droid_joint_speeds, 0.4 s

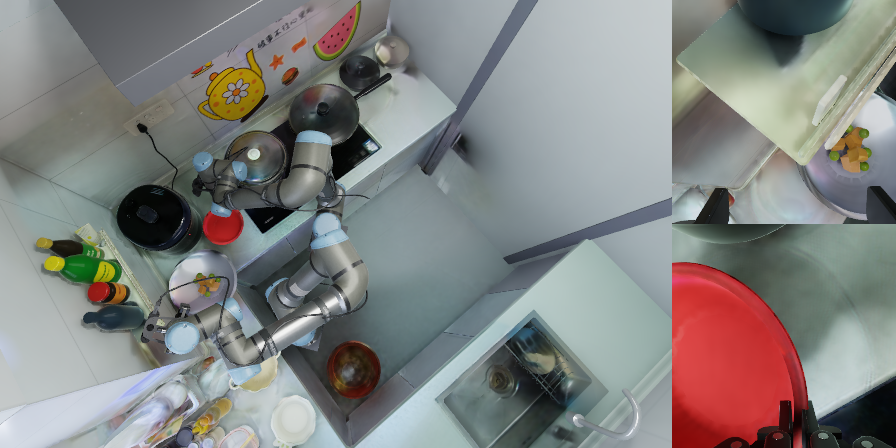R joints -84 -98 -115 -61 105 -9, 477 -223 121, -7 25 -97, 24 -94 -26, 9. L joints -45 -54 -109 -84 72 40, 376 283 432, 48 3 -87, 3 -100 -2, 87. Camera -124 130 1582, 6 -26 -96, -97 -24 0

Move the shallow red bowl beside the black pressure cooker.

[0.03, -0.04, -0.06, 0.08, 0.00, -0.05, 1.00, 0.00, 0.00, 0.00, 0.00, 0.00, 0.00, 0.01]
